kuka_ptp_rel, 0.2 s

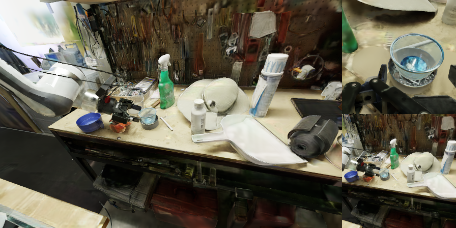R joints 0 9 -20 -143 -115 137 -27, 476 -300 64, 34 -82 -47, -92 -38 0, 88. Camera 66 -585 378, 78 27 -56, 28 -96 -8

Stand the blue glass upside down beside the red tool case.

PTP_REL {A1 -0.95, A2 1.24, A3 -0.20, A4 1.74, A5 -0.57, A6 1.06, A7 -0.12}
